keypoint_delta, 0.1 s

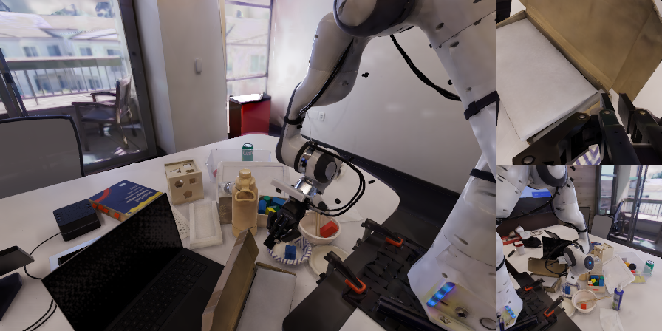R 76 558 531, -60 64 -49, -55 11 83, 14. Camera 662, 1 48 88, 100 -2 0

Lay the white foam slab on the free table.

R537458438533521482541562564
